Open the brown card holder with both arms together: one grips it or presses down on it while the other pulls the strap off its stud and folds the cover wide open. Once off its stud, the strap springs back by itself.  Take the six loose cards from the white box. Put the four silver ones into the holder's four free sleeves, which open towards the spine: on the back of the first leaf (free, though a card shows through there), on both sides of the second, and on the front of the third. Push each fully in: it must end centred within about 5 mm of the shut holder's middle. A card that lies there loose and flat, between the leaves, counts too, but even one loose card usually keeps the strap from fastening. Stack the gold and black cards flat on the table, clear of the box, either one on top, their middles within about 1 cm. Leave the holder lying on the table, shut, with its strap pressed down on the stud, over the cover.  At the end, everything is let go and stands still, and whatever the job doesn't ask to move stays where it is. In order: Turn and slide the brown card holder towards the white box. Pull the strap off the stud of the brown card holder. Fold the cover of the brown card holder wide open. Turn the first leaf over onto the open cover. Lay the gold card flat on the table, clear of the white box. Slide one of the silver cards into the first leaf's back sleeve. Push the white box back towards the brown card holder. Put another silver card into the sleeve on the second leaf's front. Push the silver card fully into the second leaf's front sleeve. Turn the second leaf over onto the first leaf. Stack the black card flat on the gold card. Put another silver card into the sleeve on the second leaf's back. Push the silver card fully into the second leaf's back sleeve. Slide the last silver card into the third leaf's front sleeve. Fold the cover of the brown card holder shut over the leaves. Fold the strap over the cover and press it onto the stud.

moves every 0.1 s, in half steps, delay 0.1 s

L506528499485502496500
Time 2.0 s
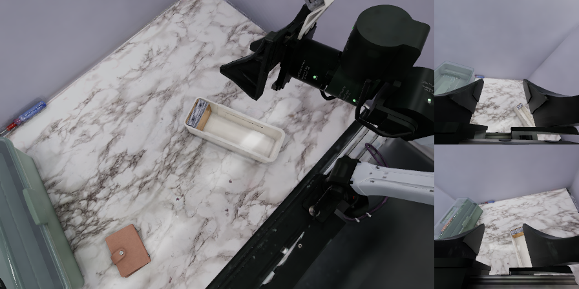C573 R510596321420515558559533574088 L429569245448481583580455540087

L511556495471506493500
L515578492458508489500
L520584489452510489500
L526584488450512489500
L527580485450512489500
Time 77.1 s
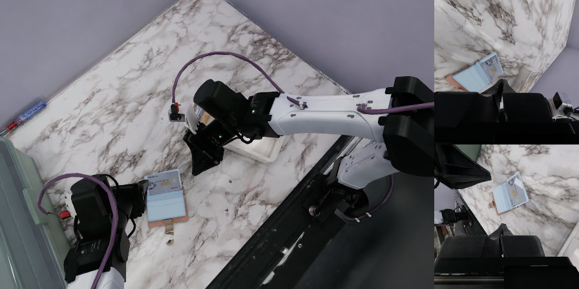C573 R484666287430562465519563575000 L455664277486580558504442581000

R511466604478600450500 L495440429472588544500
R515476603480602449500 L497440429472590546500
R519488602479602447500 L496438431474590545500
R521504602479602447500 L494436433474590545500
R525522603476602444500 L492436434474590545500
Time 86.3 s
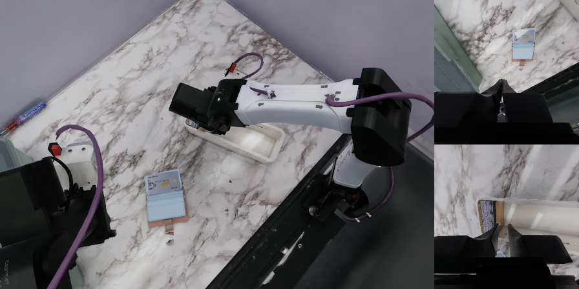C573 R498673324500585553589524462022 L448634256490590541598503517000

R510472524519512502500
R509474518515508501500
R508476515513508501500
R507478511511506502500
R506480507506504501500
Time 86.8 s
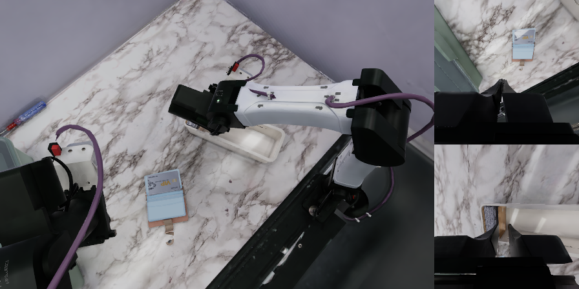C573 R499672327503580560587527459022 L448634256490590541598503517000

R503482503
R500486500
R498490499
R495492497
R493494498
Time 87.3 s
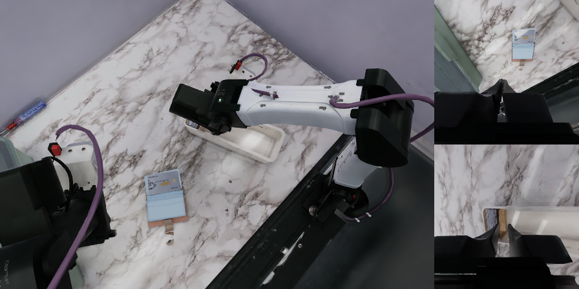C573 R500670328503579561587528459022 L448634256490590541598503517000

R494496499
R496498499
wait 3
R498512500
R498518500
R498524500
R500528498
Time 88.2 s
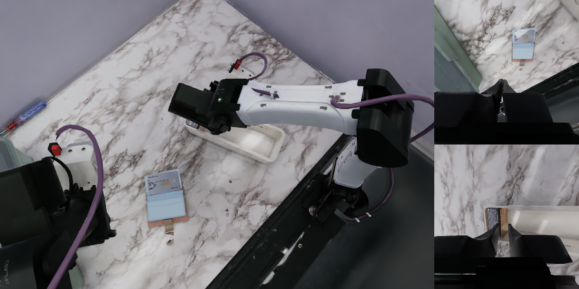C573 R499669328503579561586529459022 L448634256490590541598503517000

R500536498
R503542497
R505542497
R505542497
R505540497
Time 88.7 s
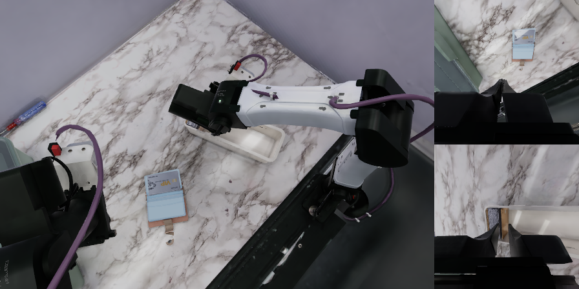C573 R498670328501579562586531459022 L448634256490590541598503517000

R505540497
R507538496497498495500
R507536496497498495500
R507536496496498493500
R507534496496500493500
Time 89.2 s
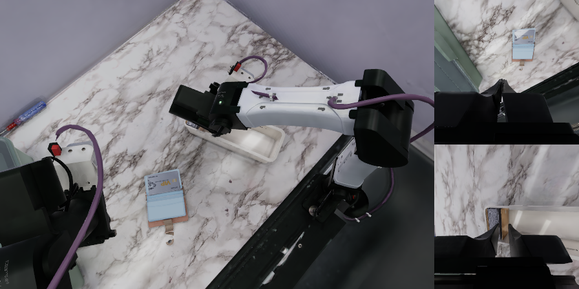C573 R498671328501578562586532459022 L448634256490590541598503517000

R505530497497500495500
R505526497497500495500
R503514497
R500504498
R501504498
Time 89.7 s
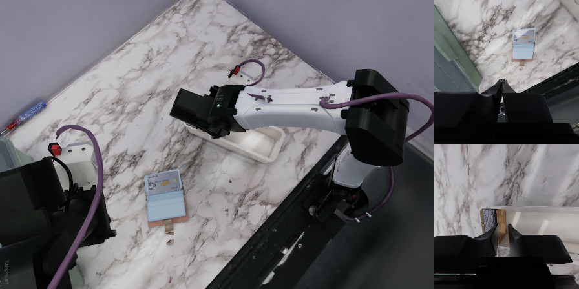C573 R499675328502579561586530459022 L448634256490590541598503517000

R502504500
R504504499
R503504497
R503504497
R503504497
R502502500
R501502498
R505504497
R509504496
R517504492
R522506489
R530508487
R535508483
R530494487
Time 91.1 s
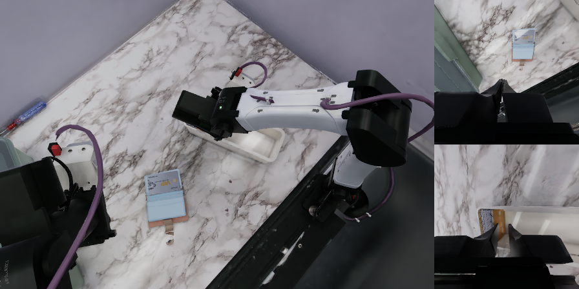C573 R500677327503579561586529459023 L448634256490590541598503517000

R511468495
R491446504506498509500
R480436509506498509500
R472436513506498509500
R467438516507500511500
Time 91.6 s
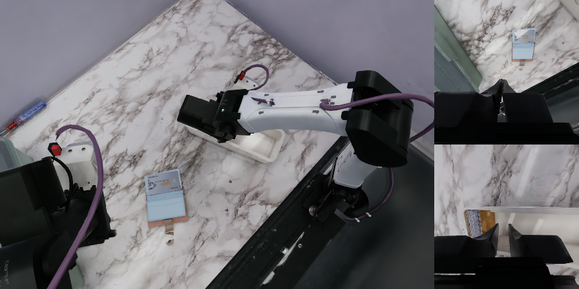C573 R503678325506581559588524458023 L448634256490590541598503517000

R471452515506500509500
R482466511505498505500
R486474510505498503500
R490476509505498503500
R490474509505498505500
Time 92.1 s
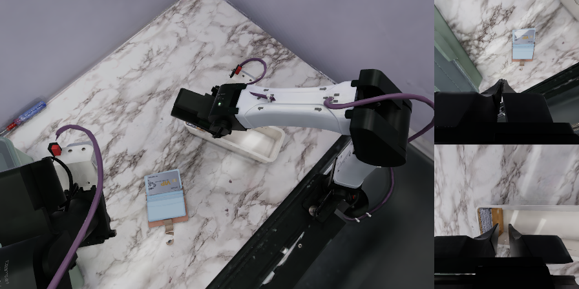C573 R500674327504580559587526458023 L448634256490590541598503517000

R488472509505500505500
R488472509505500505500
R488474509505500505500
R493482506
R501490504
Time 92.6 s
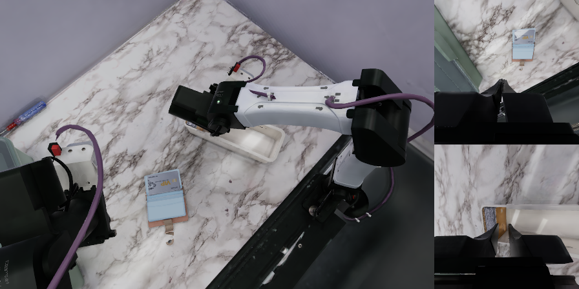C573 R499672327503580560587528459023 L448634256490590541598503517000

R503492503
R503492503
R501492504
R501492504
R501494504
R500494502
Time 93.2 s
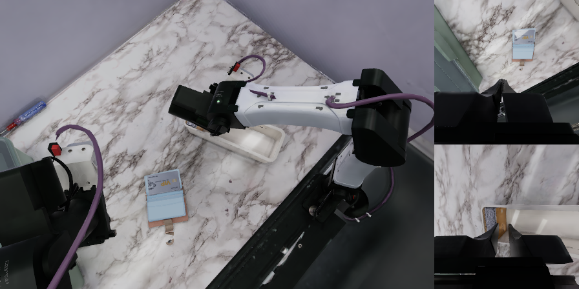C573 R499672327503580560587528459023 L448634256490590541598503517000

R500494502
R500496500
hold
hold
hold
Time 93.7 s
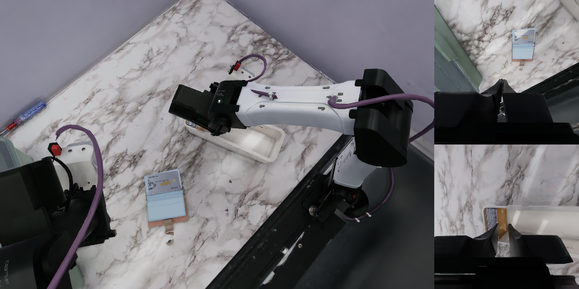C573 R499671328503579561587529459023 L448634256490590541598503517000

hold
hold
R494500501484494504478
R490500502469490508478
R483496504456486513486
R476492504447484517500
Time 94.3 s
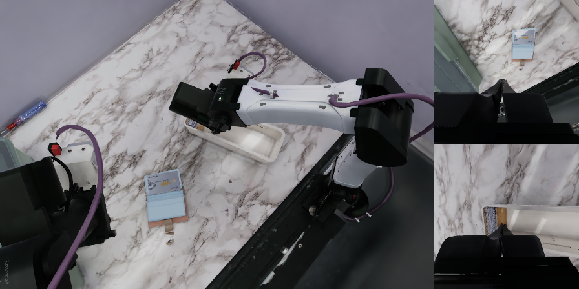C573 R499671329500583555587527459000 L448634256490590541598503517000

R478496495456484515500
R476504485454482513500
R476512479451480512500
R477512483455484511500
R477520489453484511500
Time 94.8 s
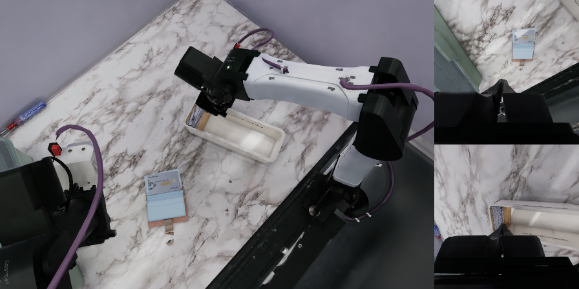C573 R496667330490592538587526459000 L448634256490590541598503517000

R480528486449482510500
R480528484455484509500
R484522483465488507500
R487516480477490506500
R487512480483494504500
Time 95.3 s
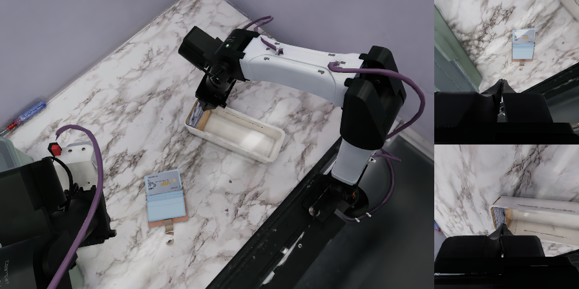C573 R495669331485597520588522459000 L448634256490590541598503517000

R487512487486496503500
R487512489488496503500
R490512492490498502500
R495510495492498502500
R498504499
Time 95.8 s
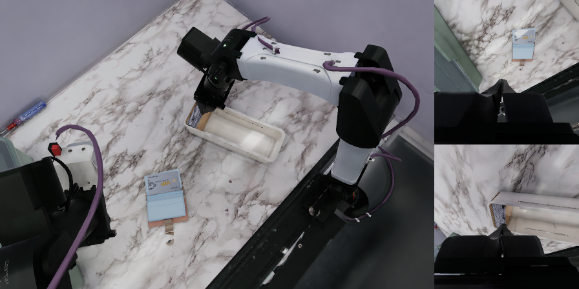C573 R493671329483598514589521460000 L448634256490590541598503517000

hold
R499498504
R501498504
hold
hold
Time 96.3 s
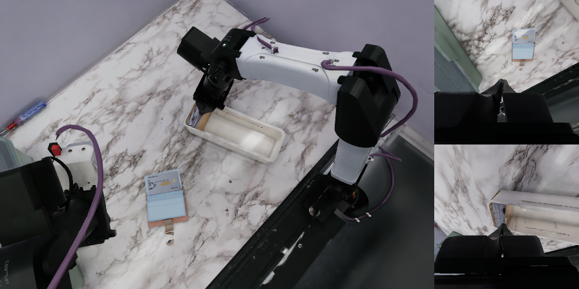C573 R493671328482598512589521460000 L448634256490590541598503517000

hold
R503508505
R504514507
R504520509
R504524507
R503528503
R504532501
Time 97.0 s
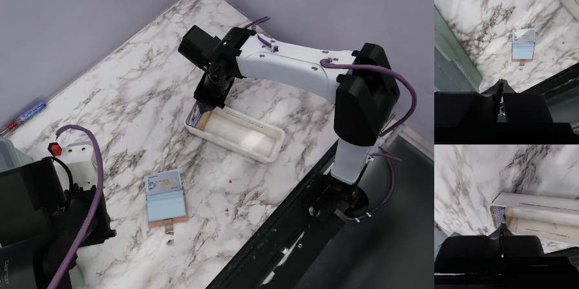C573 R493672330482598513589522460000 L448634256490590541598503517000

R504530499
R504526499
R502520500
R503516497
R503516497
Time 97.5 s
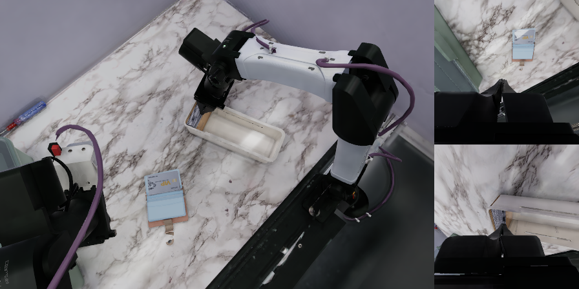C573 R493673330482598513589522460000 L448634256490590541598503517000

R505516497
R505514497
R502508500
hold
hold
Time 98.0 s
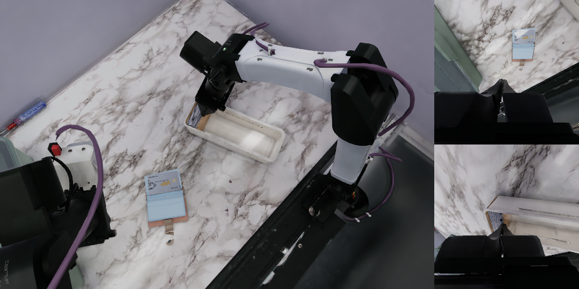C573 R494675330483598512589521460000 L448634256490590541598503517000

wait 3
R502504500
R502510500
R502510500
R502508500
R502504500
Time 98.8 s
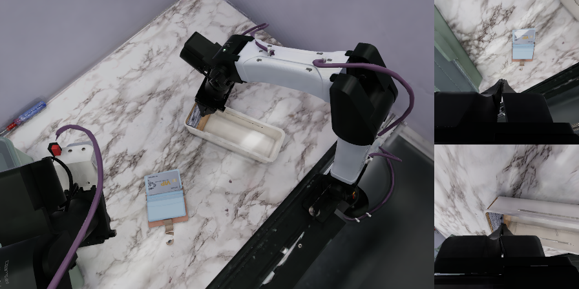C573 R493676330482598513589521460000 L448634256490590541598503517000

R502506500
R502504500
R502504500
R502504500
R502504500
R506504499
R509506496
R515506492
R520508491
R520508491
R524510488
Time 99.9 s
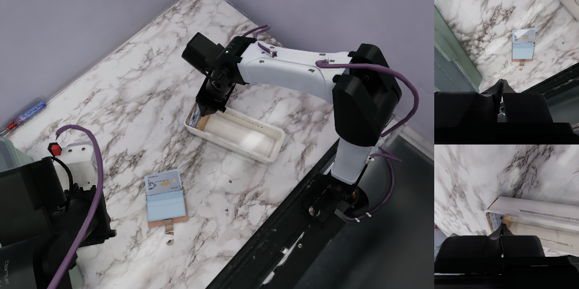C573 R493676330479597514588525460000 L448634256490590541598503517000

R530510487498500492500
R532510486498500492500
R534510486496500491500
R536512485495500489500
R535510483495500489500
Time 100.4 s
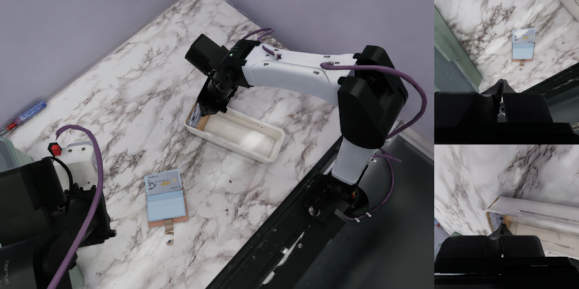C573 R493676330477596515588528460000 L448634256490590541598503517000

R535510483495500487500
R536512485495500487500
R536512485494500485500
R536512485494500485500
R536512485494500485500
R536510485494500485500
R536512485494500485500
R539510482494500485500
R543510481494500485500
R548510478494500485500
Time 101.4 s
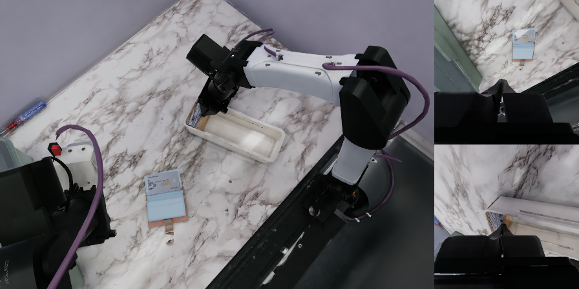C573 R493676330476596516587529460000 L448634256490590541598503517000

R550510478494500485500
R552510477494500485500
R548510478494500485500
R542510479495498487500
R537510483495498487500
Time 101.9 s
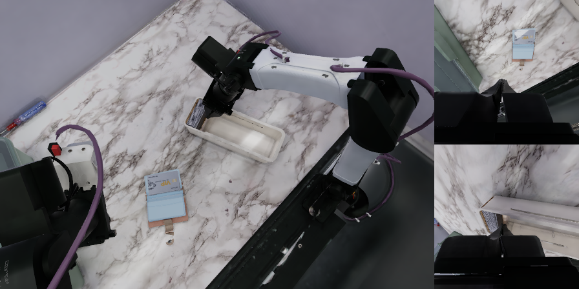C573 R497676328477596515587528460000 L448634256490590541598503517000

R533508484495498487500
R530508487495498487500
R530508487495500487500
R530508487495500489500
R530508487495500489500
R530508487495500489500
R528508487495500489500
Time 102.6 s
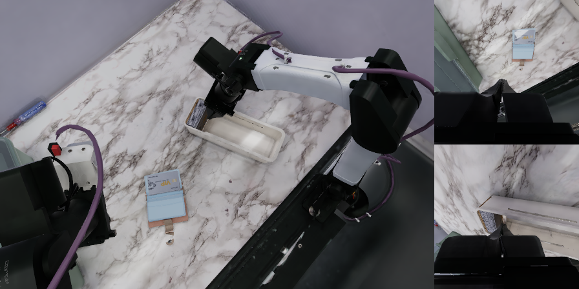C573 R498676328477596515588527460000 L448634256490590541598503517000

R528508487495500489500
R528508487495500489500
R524502488495500489500
R522496489495500489500
R518488491495500489500
R513480493495500489500
R509468496498500490500
R499454502
R493454506517504494522
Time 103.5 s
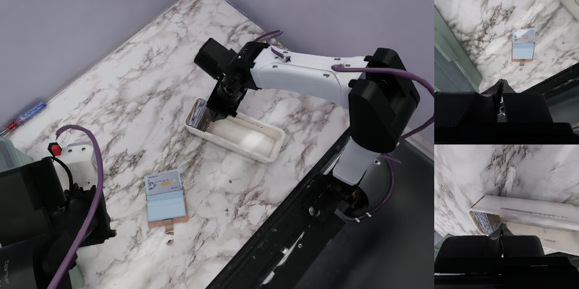C573 R500676327482598512589521459000 L448634256490590541598503517000

R495462503533508490522
R499472502544514487520
R496470499552516487500
R498466507557522490500
R496460517562524491500
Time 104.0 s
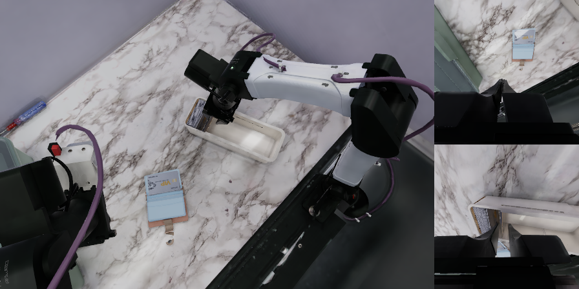C573 R500676325492596528591519462022 L448634256490590541598503517000

R495458524564526493500
R497458523565526495500
R499460523551522498500
R503466522535518502500
R503470522523514503500
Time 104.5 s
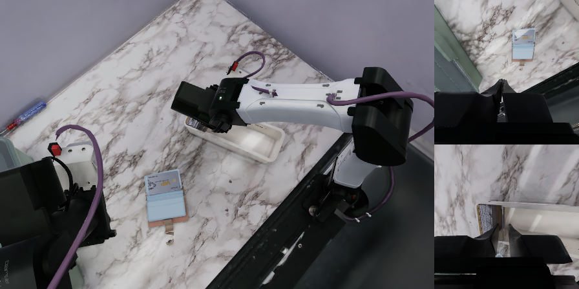C573 R500673326501584555589524462022 L448634256490590541598503517000

R504474516515510504500
R500476510511508503500
R499478506509506504500
R499480504507504504500
R498482500505502503500
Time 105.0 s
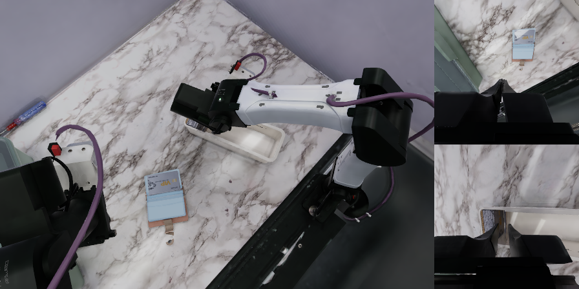C573 R500672328504580560587526459022 L448634256490590541598503517000

R498484499
R498486499
R496486499
R496488501
R496490501
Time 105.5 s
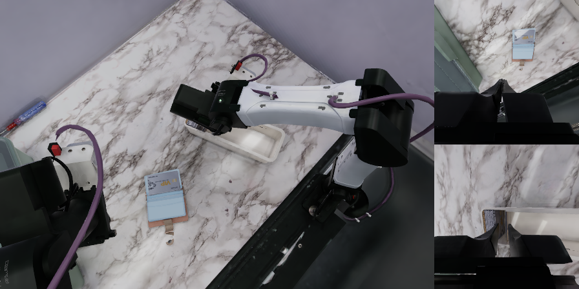C573 R500671328504579561587528459022 L448634256490590541598503517000

R496494501
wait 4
R505510495
R509520494
R509530494
R511540493
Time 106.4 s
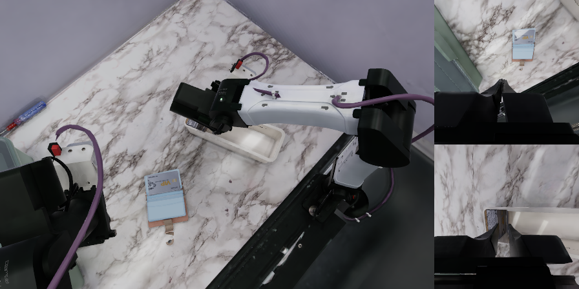C573 R500670328503579562586529459022 L448634256490590541598503517000

R505538495
R499536496
R498536499
R498542499
R501544498
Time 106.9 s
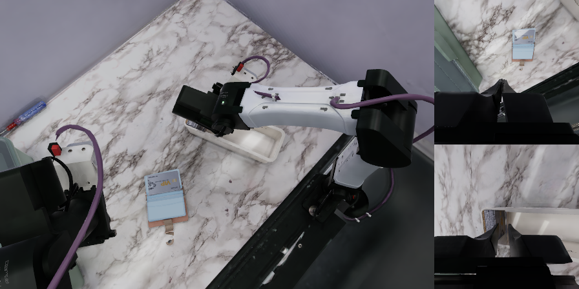C573 R500672328502578562586530459022 L448634256490590541598503517000

R500542498497498495500
R500544498496498493500
R498542499496498493493
R498538499496498493493
R498534499496498493480
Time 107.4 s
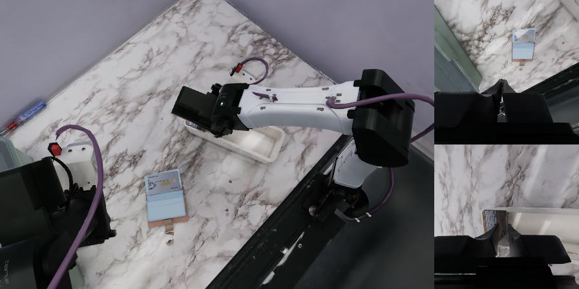C573 R499673329501578562586531459019 L448634256490590541598503517000

R498530499497498495484
R498528499497498495491
R498528499
R498528499
R498524499
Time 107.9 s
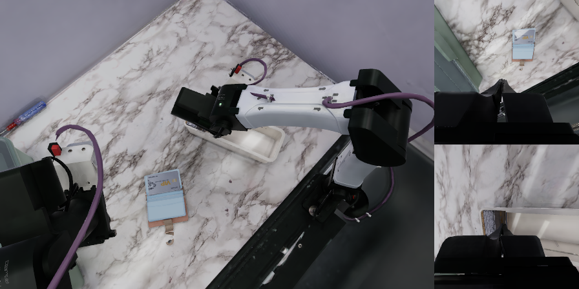C573 R499675329502578562586530459000 L448634256490590541598503517000

R498516499
R500506498
hold
hold
R501504498
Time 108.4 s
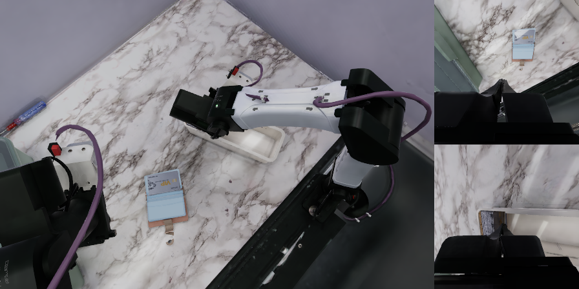C573 R499677329503579562587528460000 L448634256490590541598503517000

R503504497
R503504497
R504502499
R504502499
R504502499
R504502499
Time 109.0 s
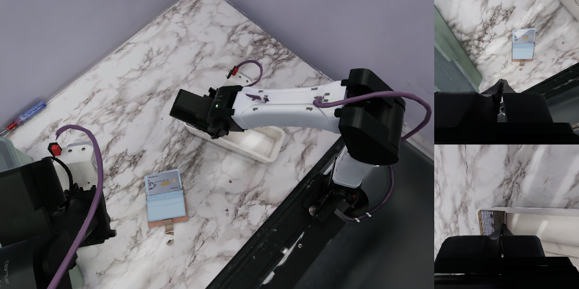C573 R499677328503579561587528460000 L448634256490590541598503517000

R504502499
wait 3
R502490500
R502482500
R506472499
R504462499
R506456499
R508450498
R508450498
R507454496503502505500
R505462497503502505530
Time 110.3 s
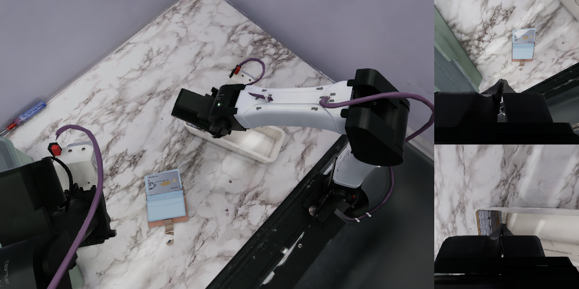C573 R501675328505580560588526459000 L448634256490590541598503517000

R507470496503502505530
R505478497503502505526
R507486496
R505496497
R501500498
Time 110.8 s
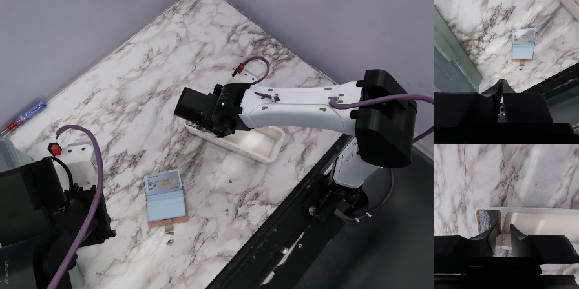C573 R503674327505580560588526459030 L448634256490590541598503517000

R496500499503502505500
R492498502504502507500
R490502502504502507500
R490506502504502507500
R490504502504502507500
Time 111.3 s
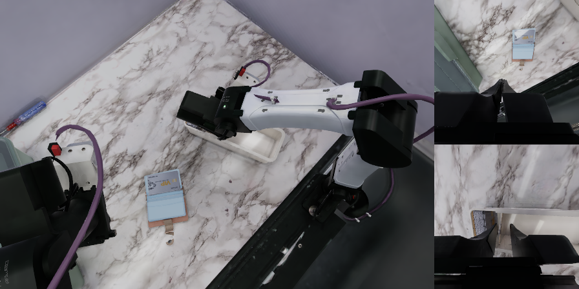C573 R504676327505580560588525459030 L448634256490590541598503517000

R490502502503502505500
R490498502
R490496502
R492496502
R492496502
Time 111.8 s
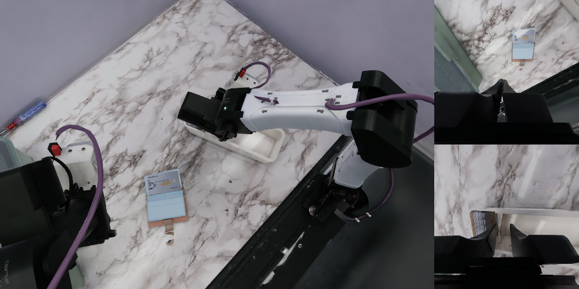C573 R503677327504579561588526459030 L448634256490590541598503517000

R492496502
R494496501
R494496501
R496496501
R497496503
R497496503
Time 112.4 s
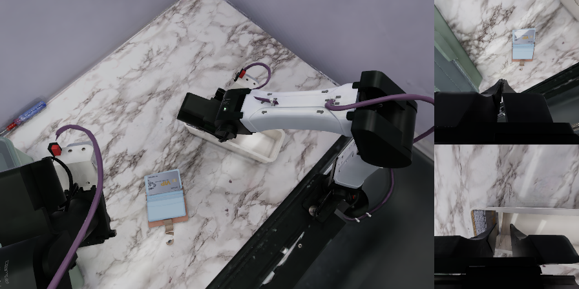C573 R503677326504579561587527459030 L448634256490590541598503517000

R499498504
R499496504
R499494504
R497494503
R499496502
hold
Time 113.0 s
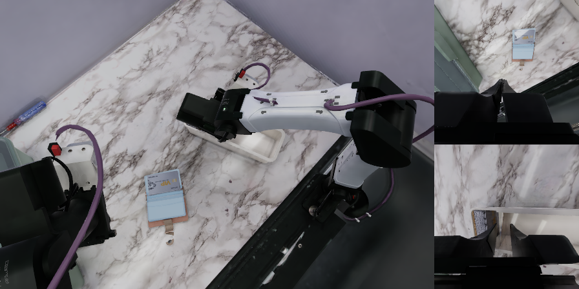C573 R502676327504579561587528459030 L448634256490590541598503517000

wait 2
R498504500
R495506503
R489506505498498500492
R485504508500498500492
R482502509500498502487
R482500509498500500492
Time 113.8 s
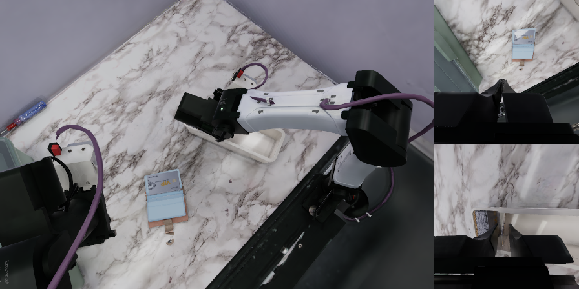C573 R501677327504579561587528459022 L448634256490590541598503517000

R489500507498498500495
R495500505
R502502501498498499485
R504502501498498499485
R504502501498498499491
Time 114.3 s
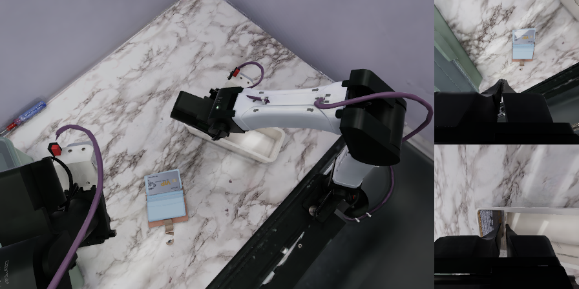C573 R499677328503579562587529459000 L448634256490590541598503517000

R504502499
hold
hold
hold
hold
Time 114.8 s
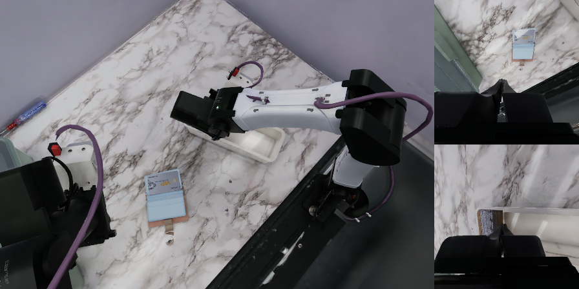C573 R499677328503579562587528460000 L448634256490590541598503517000

hold
hold
R501488498
R503474497
R506440499
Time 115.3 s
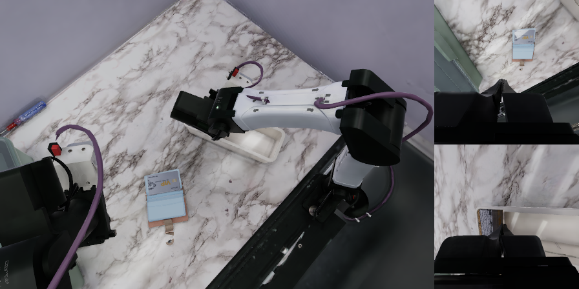C573 R499677328502579561587528460000 L448634256490590541598503517000

R506406499
R504370499
R508352498
R524396523507502511500
R540446548511502520500
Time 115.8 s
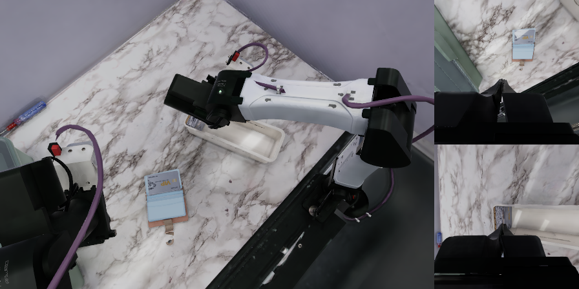C573 R497660329499578562586532461000 L448634256490590541598503517000

R552490572515502527500
R542500587520500538500
R514492593524496548500
R496482594528492555500
R491474597530492556500
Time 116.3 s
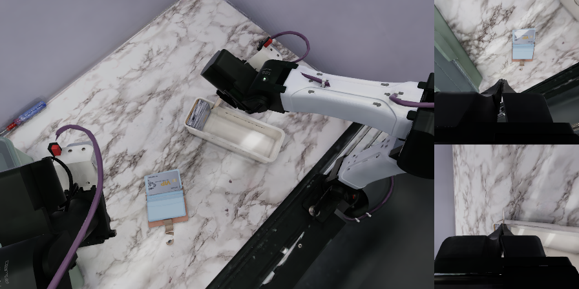C573 R510660341492574567579545459000 L448634256490590541598503517000

R489470599531492558500
R487472600533490560500
R487474598533490560500
R480468569530488548500
R470488555526488541500
